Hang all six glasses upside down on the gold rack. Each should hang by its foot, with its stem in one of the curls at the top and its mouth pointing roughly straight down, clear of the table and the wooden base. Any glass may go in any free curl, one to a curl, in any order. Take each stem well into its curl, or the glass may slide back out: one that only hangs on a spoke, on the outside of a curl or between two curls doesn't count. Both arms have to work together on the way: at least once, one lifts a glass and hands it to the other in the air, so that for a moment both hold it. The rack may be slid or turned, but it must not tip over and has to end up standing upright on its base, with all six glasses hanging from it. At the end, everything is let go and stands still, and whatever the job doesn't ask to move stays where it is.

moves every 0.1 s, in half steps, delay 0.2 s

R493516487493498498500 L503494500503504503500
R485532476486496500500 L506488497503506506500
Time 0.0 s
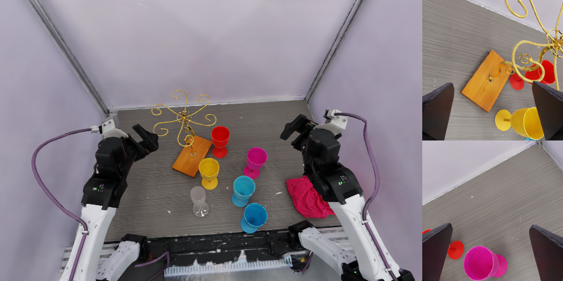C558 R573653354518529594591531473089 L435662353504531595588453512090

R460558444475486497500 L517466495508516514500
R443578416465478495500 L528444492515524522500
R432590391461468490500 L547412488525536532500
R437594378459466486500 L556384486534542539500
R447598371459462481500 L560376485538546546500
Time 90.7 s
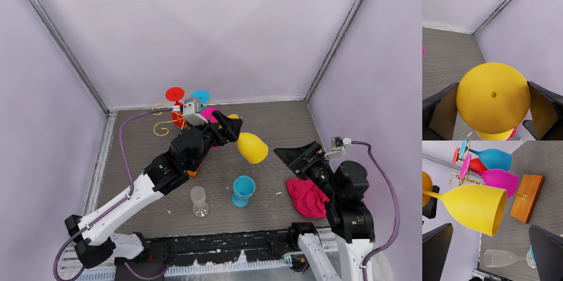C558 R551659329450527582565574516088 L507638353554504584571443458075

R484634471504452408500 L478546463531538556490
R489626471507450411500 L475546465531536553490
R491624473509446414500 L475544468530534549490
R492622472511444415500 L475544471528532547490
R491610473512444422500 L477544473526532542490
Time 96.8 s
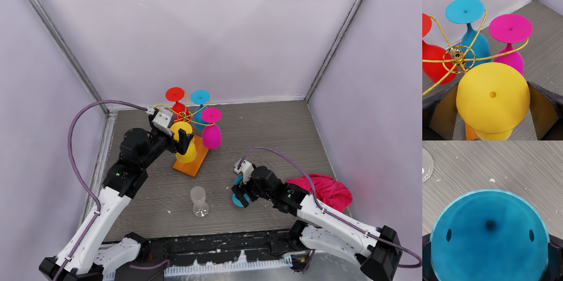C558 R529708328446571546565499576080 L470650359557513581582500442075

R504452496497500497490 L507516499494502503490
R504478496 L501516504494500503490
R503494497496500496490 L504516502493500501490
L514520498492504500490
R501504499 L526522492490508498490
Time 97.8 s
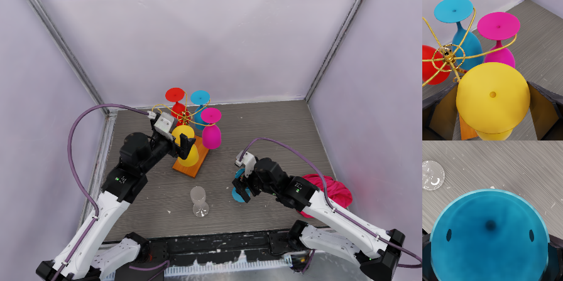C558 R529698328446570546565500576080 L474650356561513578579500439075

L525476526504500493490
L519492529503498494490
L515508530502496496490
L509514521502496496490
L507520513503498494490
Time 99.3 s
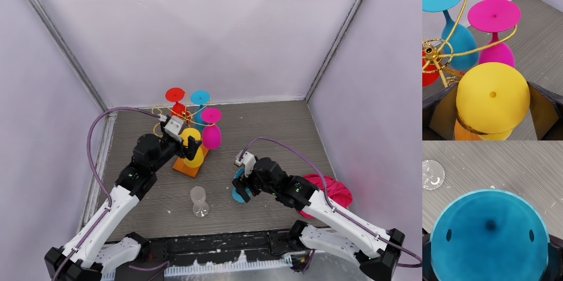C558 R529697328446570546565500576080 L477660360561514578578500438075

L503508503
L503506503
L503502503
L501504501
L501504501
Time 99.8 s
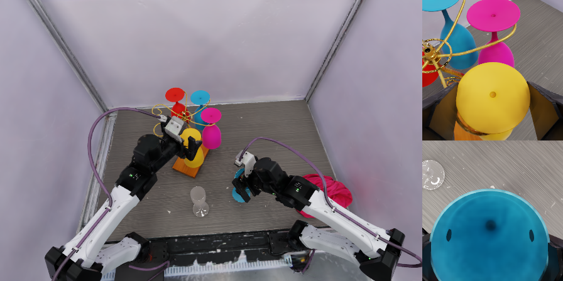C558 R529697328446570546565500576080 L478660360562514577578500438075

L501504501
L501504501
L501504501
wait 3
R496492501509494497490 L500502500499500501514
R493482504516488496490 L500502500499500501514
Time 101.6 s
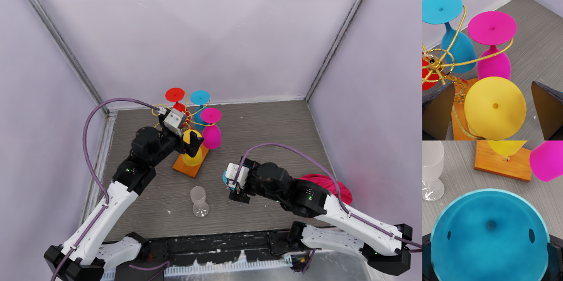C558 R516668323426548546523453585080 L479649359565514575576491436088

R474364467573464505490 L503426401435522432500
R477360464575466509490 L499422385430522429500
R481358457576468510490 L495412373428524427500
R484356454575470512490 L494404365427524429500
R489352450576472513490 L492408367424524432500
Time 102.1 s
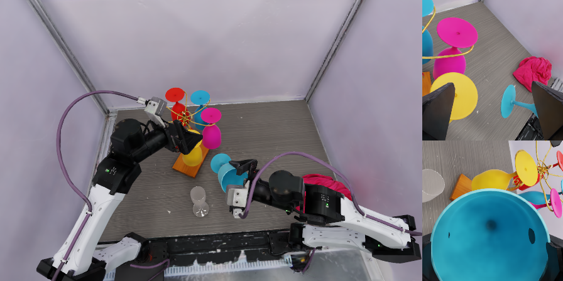C558 R510648315414530541505425566080 L479638346574512566561447441088

R493350449575474515490 L491416371420524436500
R492358445573476516490 L490424377415524440500
R492366442570476516490 L490428380414524444500
R489380436565478516490 L490432391418522448500
R486392433560478514490 L490434399422520453500
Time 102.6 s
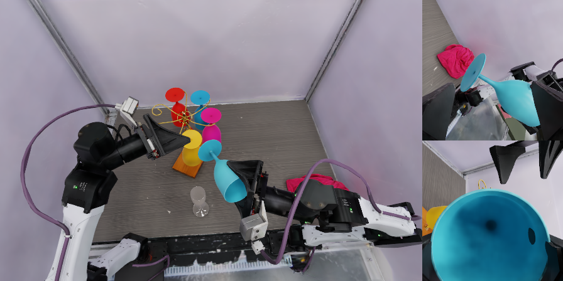C558 R509620302404505527503404527080 L478621324585505553523407472088

R485420440548482513490 L499446426440514463500
R486442453535486511490 L510456449454510472500
R494466476521494508490 L521474469472510485500
R497476489510498507490 L530486480485510493500
R502480496504500507490 L520494489494506497500
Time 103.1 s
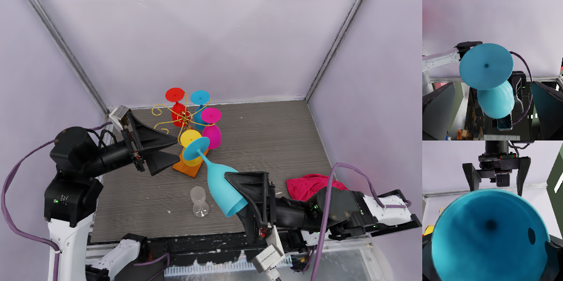C558 R505609291401497515504400504080 L479612313590503544503400500088

R502484496501500507490 L510498496
R503482497501500507490
R503482497501500507490 L498498504
R504484499500502506490
R503488500
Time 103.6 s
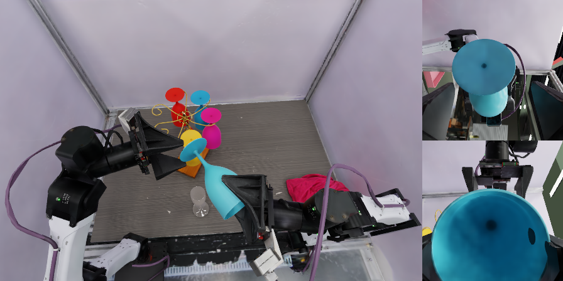C558 R505608291401496514504400503080 L482613312591504541502400503088

R500494500
hold
R497504500
L500496497
L502496496
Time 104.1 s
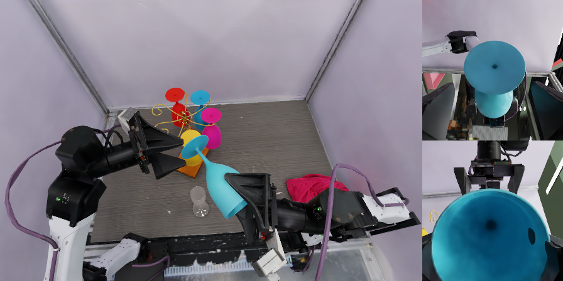C558 R506606291401493515507400503080 L481613313590504543502400503088

R499504499 L500498497
R499504499 L500498497
L500498497
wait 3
L503500497500492500500
L504502496500486500500
L506500494500488500500
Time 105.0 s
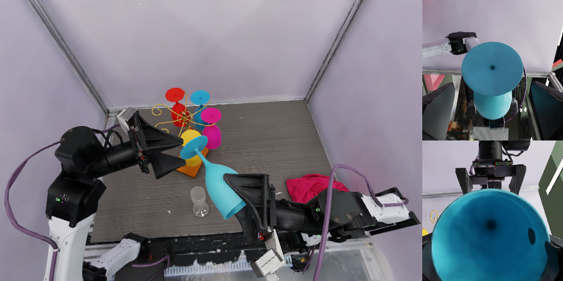C558 R505607291401494515507400503080 L482612312590503544502400502088

L503502503499492501500
L502508514494494503500
L502510517493498501500
L512516530491494503500
L520520542491492503500
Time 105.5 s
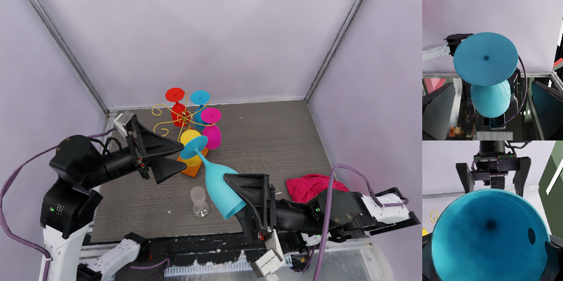C558 R505607291401494515507400503080 L482611310589501546502400499088

L534520545493492501500
L544520546493494501500
L544520541493496501500
L539520535492498500500
L522510523494498500500
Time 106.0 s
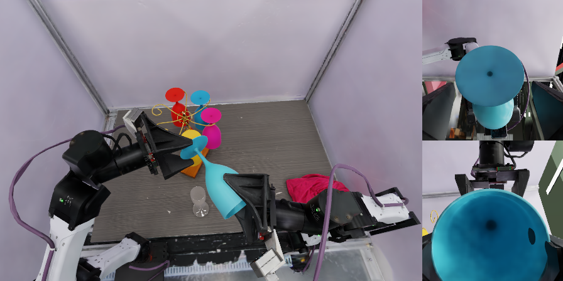C558 R505607291401494515507400503080 L488612314589503546503400500088

L507500507
L500496503
L500496503
L500496503497498497468
L500496503497500497468
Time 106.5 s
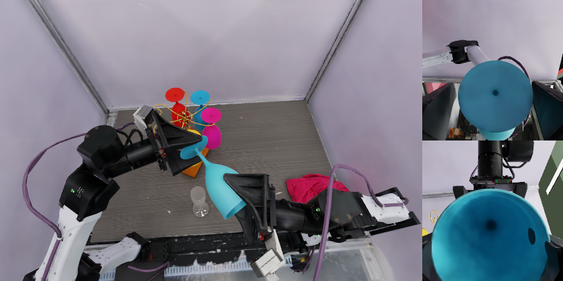C558 R505607291401494515507400503080 L491613316589504546504400501088

L500498503496500498476
L501498501497500500481
L500498500497500500481
L500498500497500500481
hold
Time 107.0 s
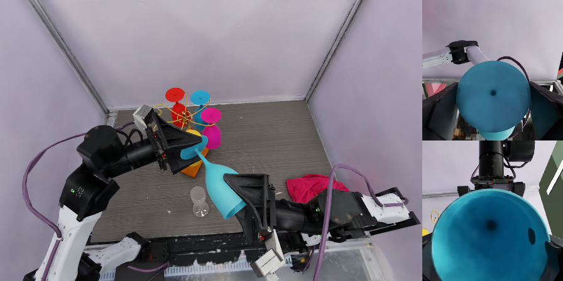C558 R505607291401494516506400503080 L491613316589504546504400501076

hold
hold
hold
R500502500500500500514
R500502500500500500509
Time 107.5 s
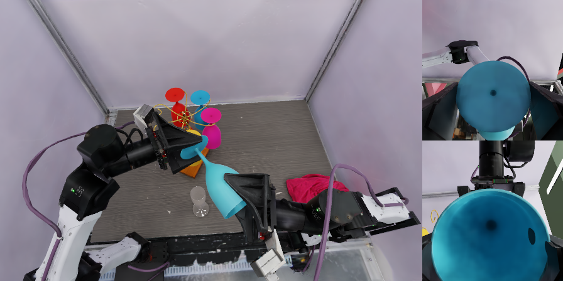C558 R505607291401494516507400503080 L491613316589504546504400501076

R500502500500500500508
hold
R497504500
R497504500
R497504500
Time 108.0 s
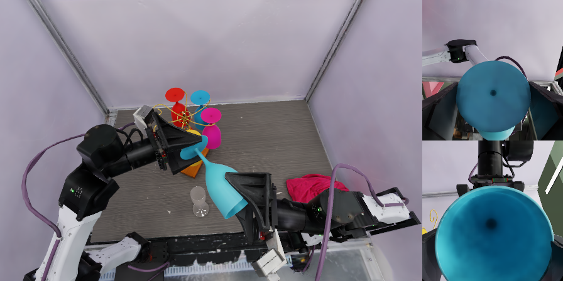C558 R506607291401493516507400503087 L491613316589504546503400503076

R496504501
R497504500
R510506504500506497500
R522506509500514497500
R551506496500518497500
R575506484501520499500
R584506472499514499500 L500500503503498500490
R581508475497510497500 L498502504506496500490
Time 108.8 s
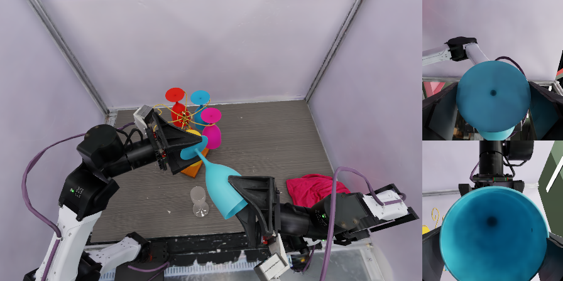C558 R510607286401493516507400503087 L491613316589505546504400502076

R551520487486506497500 L485508517520488509490
R524534491479500495500 L471514528532478516490
R491562503463500491500 L449534543550466532490
R476578509448498489500 L431550555561456544490
R463596522434504486500 L423570562566454558490
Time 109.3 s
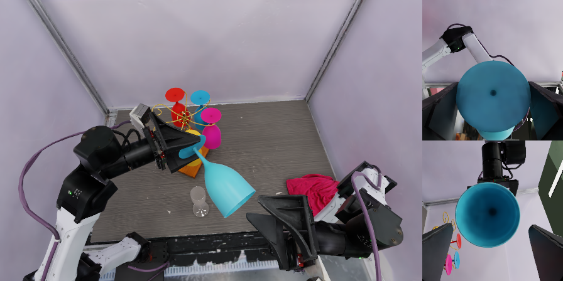C558 R519611280401494512507401514087 L486614319584502555511401488076

R451610524425506483500 L422580560568456568490
R443626527417510479500 L426592559565462577490
R436640528413512478500 L429600559562464582490
R433650534407516478500 L431604558556468585490
R434656538402520478500 L429602556552472586490
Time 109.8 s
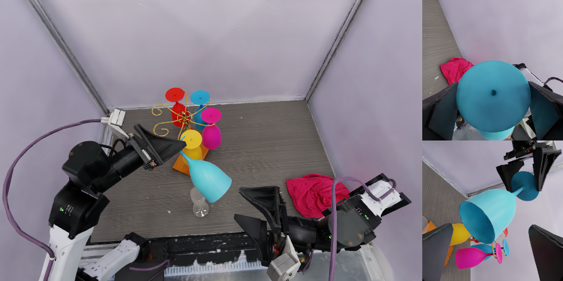C558 R512629289403508523504412548087 L473625326569505572547420462076

R447650540400524482494 L429596556544474585490
R455642540399526486494 L429590556540476583490
R467634535398528489490 L435582556536478579490
R475626535401530492494 L436578555533480576490
R482612531407532495495 L442566555531480567490
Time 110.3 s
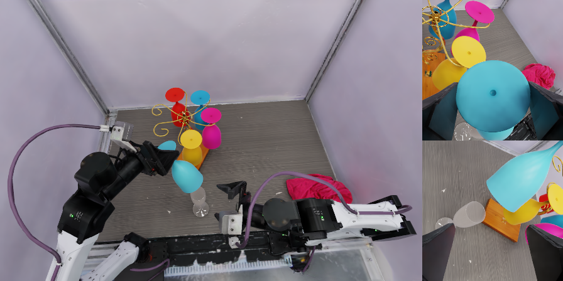C558 R501659301412537529507449586081 L460641334554514583580462454076

R487608529412532495500 L446558554528480562490
R485594528429528498500 L462542556523484547490
R482582528445524500500 L474532557517486536490
R481562518465516501500 L492524552508492523490
R480542514482510501500 L502522548502494514490
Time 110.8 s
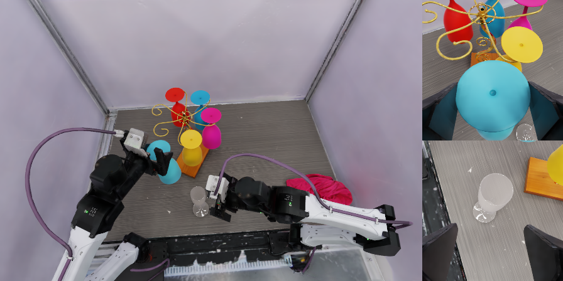C558 R500684310422557527527492596077 L453650342541517590591498459076

R481518507490504504500 L505526537498498510490
R487502507494504506500 L502520523500498506490
R491494505497502506500 L498512510
R493492507497504506500 L497506503
R494494506496504504500 L497510503
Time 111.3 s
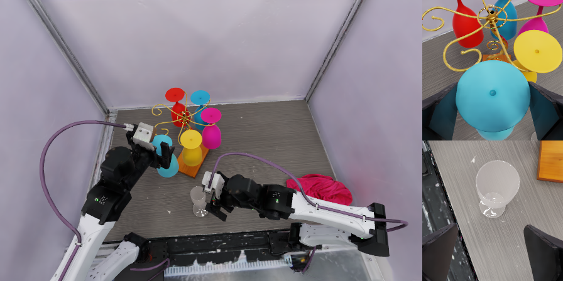C558 R499688310423559525529497596077 L453652347539519590592502460076

R494494506 L497512503
R494496506 L498512504
R496496504 L498508504
R497494503
R499492501
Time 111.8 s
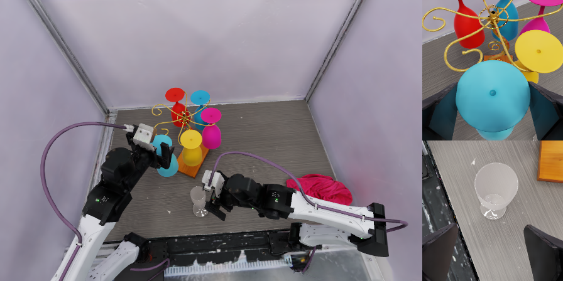C558 R498688311423559525531499595077 L453653348538519590592503460076

R499492501
R499492501
R499492501
R500492500
R500494500
R499494501
R487500507504498504500 L504480513504500502490
R476506512504498507500 L506460524511502503490
R470526518504498504500 L514456544514502506490
R471546519 L518446557518502508490
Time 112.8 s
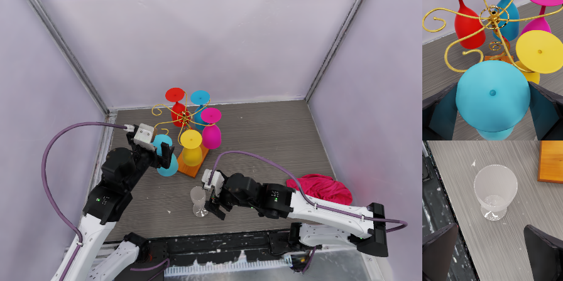C558 R496688312422557526531500595077 L454653350538519590592505460076

R486550511502498496500 L528450559518502513490
R500546503500498492500 L535458557516504520490
R506532500502498493500 L530452549517502517490
R507524499500498494500 L526450547515502510490
R507524499500498494500 L514454544511500497490
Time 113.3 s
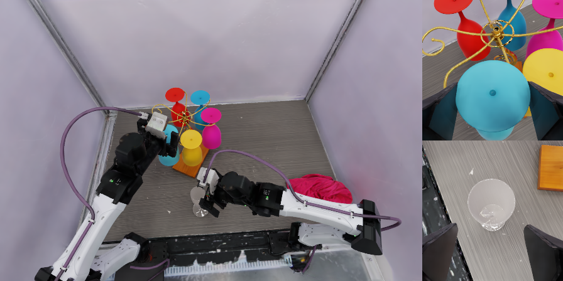C558 R493691314422556526532500595077 L459653362538522590590515459076

R509526497502498493500 L513456540509502486490
R499530501502498496500 L503460535508500482490
R489534503503498497500 L491458534506496478490
R479544507 L484458526506494480490
R474550508503498500500 L484456521506496480490
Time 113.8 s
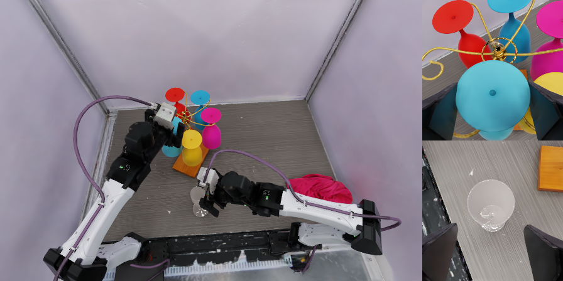C558 R492693315421556526532500595077 L459653369536521591591513461076

R474554508 L493470510506498489490
R476554506 L500484503502500496490
R476548506503496497500 L504486499
R477546505 L506488497
R483544502 L507486499
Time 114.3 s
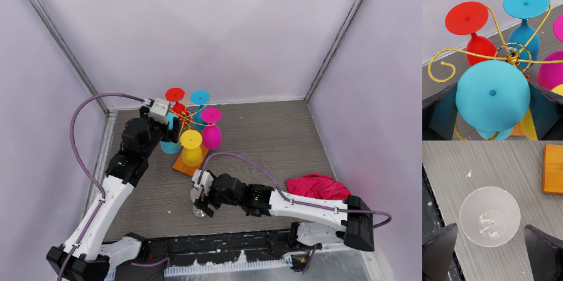C558 R487701316422556526532500595077 L457652371534519592593511464076

R489544500502496496500 L507486499
R497536497 L497480500502500490490
R502528496502498496500 L487474501503498483490
R506522494502498496500 L473480501500494483490
R506520494502498496500 L462486500500492486490
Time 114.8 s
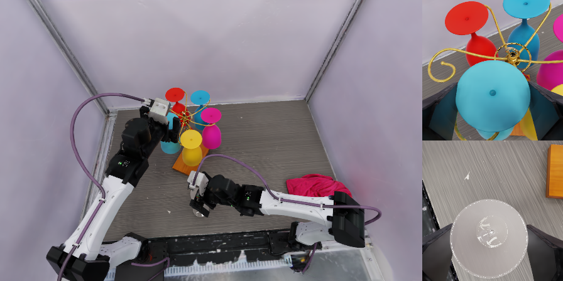C558 R485705317422557526531500595077 L456653371533519592593510464076

R506520494500498494460 L462494492497492489490
R507520493502498493460 L462500483496492493490
R507520493502498493467 L468500475496494493490
R507520493502498493481 L472506471494496494490
R507520496500498494481 L484504480497498497490
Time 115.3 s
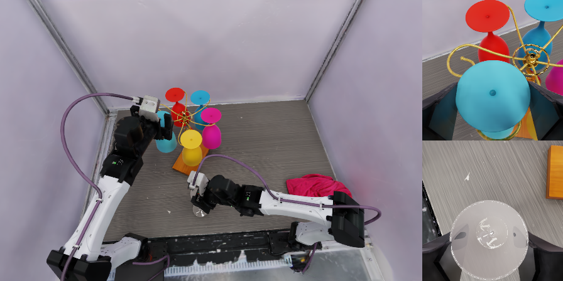C558 R484705317421556526531500595052 L448651372527518594596505471076

R509520497500498494481 L495502491500498500490
R510520496499498493490 L502504496
R510518496499498493490 L502504496
R516516493497498489490 L499512487494502497490
R520514492496500484490 L495518477493502496490
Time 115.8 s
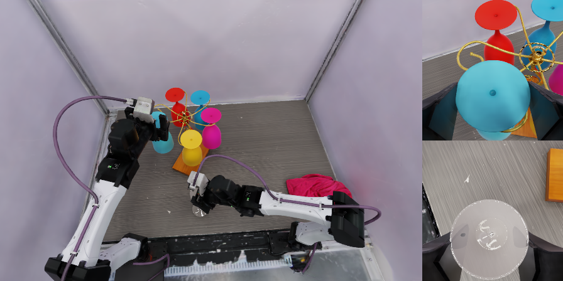C558 R484705317421555526531500595052 L446650370526517595596505473076

R523494492496500484490 L502518470492504494490
R524474494495500483490 L508516462492506494490
R521444493495500486490 L512508464493506493490
R516418496497500491490 L516508465494508494490
R503402500500502503490 L522512471493510493490
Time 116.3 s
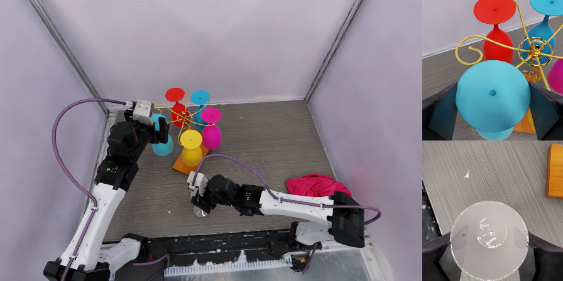C558 R487704317426562524530499595052 L446651367527517595596503472076

R489388505504502513490 L528514474493510493490
R483400508505502520490 L532506481495512491490
R481412509507502521490 L533498485500512492490
R483424508505502520490 L527502488500510492490
R481426507507502521490 L521508491502508493490
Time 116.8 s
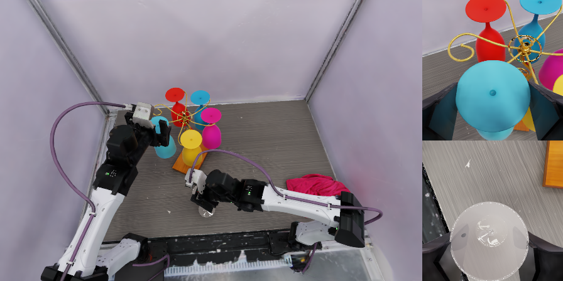C558 R488699316428566523530499595052 L449651365531517594595501469076

R480424508507502521490 L517518492502506493490
R479422509508502523490 L513522490503506494490
R479422509508502523490 L509522495503502497490
R480428508507502521490 L501518499500500500490
R486444505505502517490 L501504499
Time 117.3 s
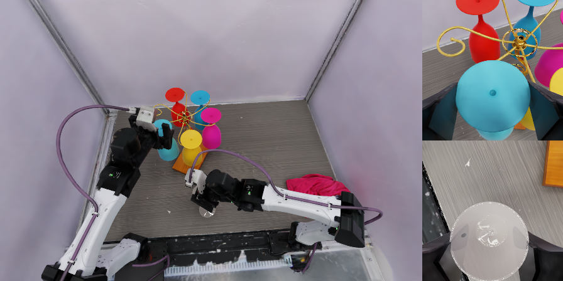C558 R487696317427564524530499595052 L451657365532518593595500467076

R491466505503502511490
R493488504500502506490 L504498499
R494502503 L504498499
R496504501 L503498497
R496504501
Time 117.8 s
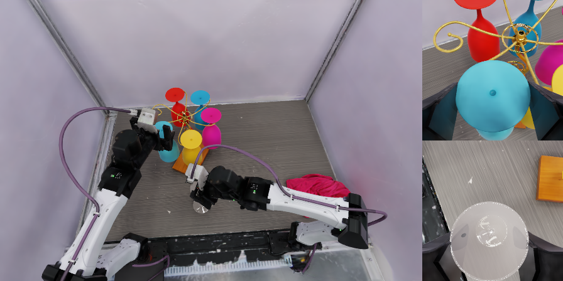C558 R486689317423558525530499595052 L451657365532518593595500467076

R499506501
R499506501
R500506500
R500508500
R499506499
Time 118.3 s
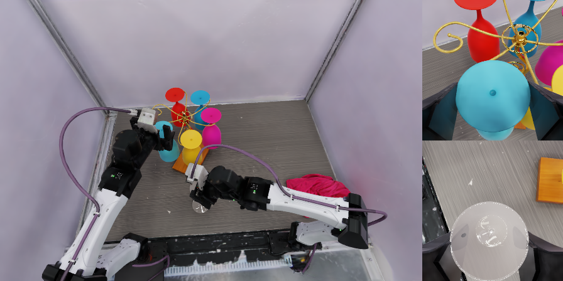C558 R485689317422558525530499595052 L451657365532518593594500467076

R500506500
R500506500
hold
hold
hold
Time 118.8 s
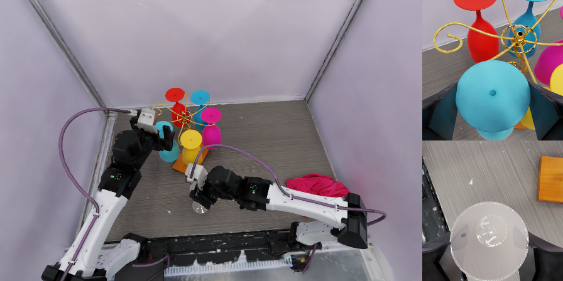C558 R485690317423558525530499595052 L451657365532517593594500467076

L501502501500500500514
L501502501500500500514
L500500500500500500512
hold
hold
hold
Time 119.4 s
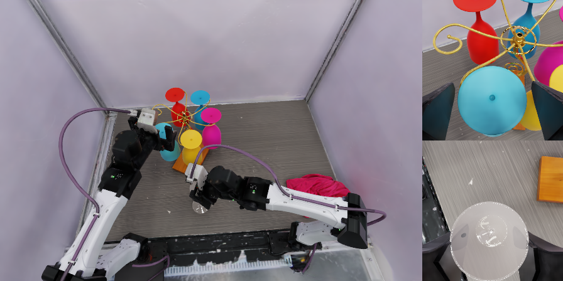C558 R485690317423558525530499595052 L451657365533517593594500467088

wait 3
L499500499496500501500
L499498496493500501500
R500500500500502500490 L497472494490500501500
R500500500499504501490 L497442494492498500500
R500484511490516510490 L497412494496494490500
R499468520481528518490 L497410489496490482500
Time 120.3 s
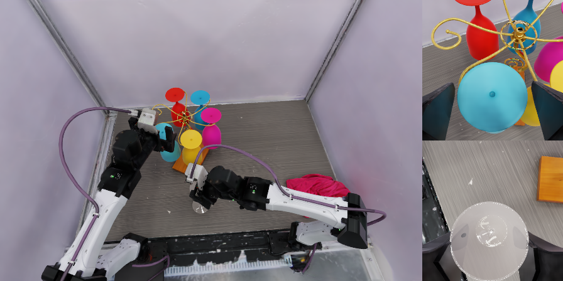C558 R485690317423558526532500595052 L451652364532519593594499467088

R501430535472546535490 L498426474491484470500
R502394551465560550490 L498434466488478459500
R504358565460568565490 L497436456487476449500
R509334571458572575490 L493432449489474445500
R512326565458568581490 L486426442490474443500
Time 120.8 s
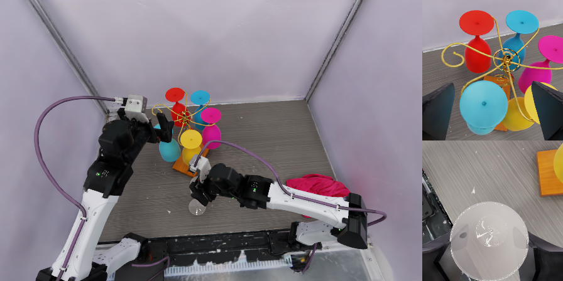C558 R485684321423553535552520583052 L452638360529515595595483474088

R515328563458564584490 L483418436494474442500
R520334561458560587490 L481416433497474439500
R522340564457558588490 L478422433496476438500
R527340566458554592490 L475426433496478438500
R529336569459552597490 L472428436496478438500
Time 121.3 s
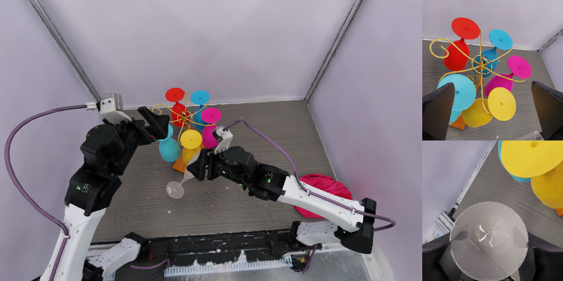C558 R486660332423530556560563549052 L452624348521507597586450485088

R531336570462546599490 L472432436496482435500
R534338570463542601490 L469434436496482435500
R529344566466534601490 L468440440496484435500
R524354560465526600490 L472442444496486435500
R513368543468514594490 L478450457495490439500
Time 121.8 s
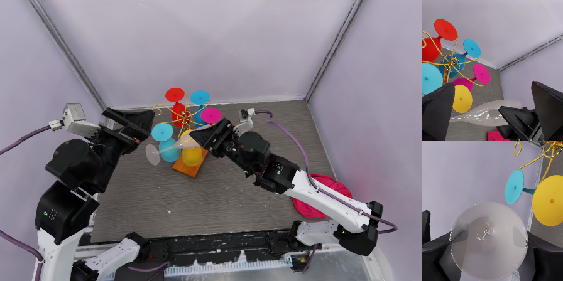C558 R488635343432505573526595517052 L449610335514499599561421491088

R508376526471504588490 L487456469494494442500
R504398507481496570490 L497468494494498456500
R503416497487494553490 L511484517491500467500
R504444496495496532490 L512498538491498484500
R503464497500498517490 L507508548492496494500
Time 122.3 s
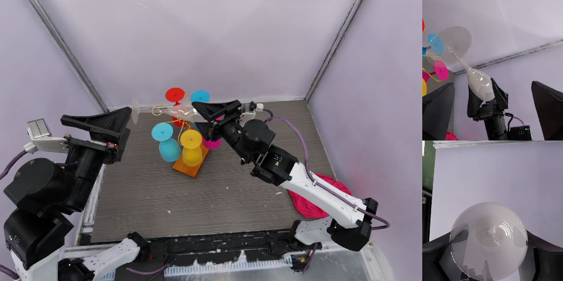C558 R486617348438489577482598499052 L447600328511493599530405490088

R503476497503498509490 L505510537493498501500
R503482497503498506490 L505504517
R503482497503498506490 L507498504
R503480497503498506490 L504496502
R503480497503498506490 L501496501
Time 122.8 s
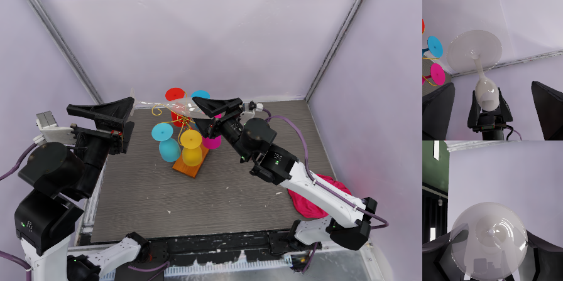C558 R486615348438487577477597498052 L448601333508497600529404495088

R503482497504500504490 L501496501
R503488497
R501494499
L500504503
L499504501
